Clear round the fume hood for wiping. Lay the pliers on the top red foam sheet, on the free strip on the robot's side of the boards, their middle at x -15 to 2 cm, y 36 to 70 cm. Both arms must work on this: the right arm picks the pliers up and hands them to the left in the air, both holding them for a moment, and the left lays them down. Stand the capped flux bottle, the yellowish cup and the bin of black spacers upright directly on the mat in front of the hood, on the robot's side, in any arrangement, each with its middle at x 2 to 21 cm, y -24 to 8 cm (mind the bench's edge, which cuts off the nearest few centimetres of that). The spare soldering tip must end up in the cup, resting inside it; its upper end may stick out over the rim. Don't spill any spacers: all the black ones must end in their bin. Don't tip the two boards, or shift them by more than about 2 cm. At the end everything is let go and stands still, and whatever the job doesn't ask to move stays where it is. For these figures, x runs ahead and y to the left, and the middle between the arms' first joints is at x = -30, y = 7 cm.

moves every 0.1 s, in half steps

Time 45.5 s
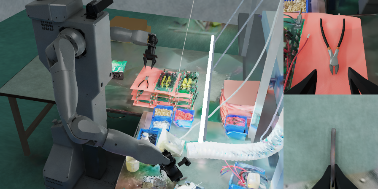C534 R548839541537591516540500409005e427749537 L511792759483571432403501525045e412743806

R499504503500500500495
R491480499501500502495
R483454495501500502506
R483444493
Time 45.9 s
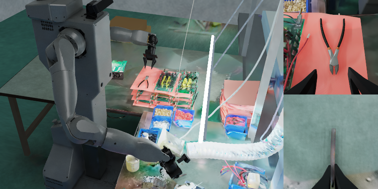C534 R547836545536591518542501409005e425748535 L511792759483571432403501525045e412743806

R482448479
R486472479
R495488491
R499496496
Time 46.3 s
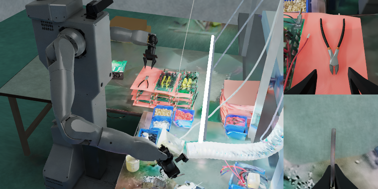C534 R544831540536592516541500409005e422745532 L511792759483571432403501525045e412743806

hold
hold
R499472503500498500500
R496450501498498501500
R484428504492492501500
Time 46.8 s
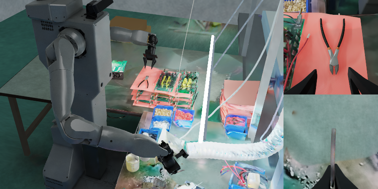C534 R544826544535592517543501410005e421743530 L511792759483571432403501525045e412743806

R469418492485486501500
R434412494474472505500
R409410501467462510500
R393412509464454511500
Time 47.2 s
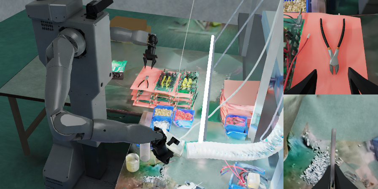C534 R529810547527596508563489423005e412730521 L511792759483571432403501525045e412743806

R396414508461452510500
R402434512457450511500
R409454520455448510500
R415476531455448510500
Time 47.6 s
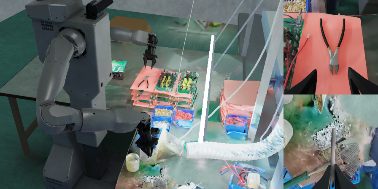C534 R508800549519597485587476457005e404716515 L511792759483571432403501525045e412743806

R422486539455446512500
R429498540455448512500
R436504542457448511500e499508503
R448508540463456509500e500524506
